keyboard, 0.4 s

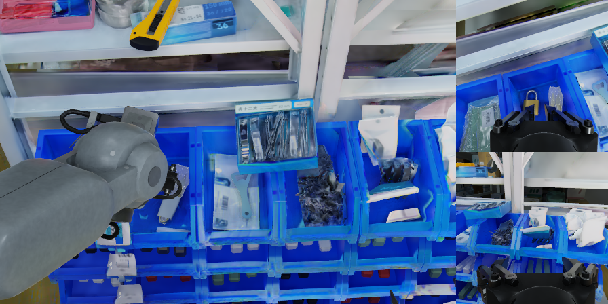R 264 884 405, -16 27 95, 98 -3 17, 89. L -114 878 588, 1 82 57, 97 12 -19, 19. Camera 968, 0 81 58, 100 0 0

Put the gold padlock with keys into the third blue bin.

L> a1 f34 w30 e1 j4 x6
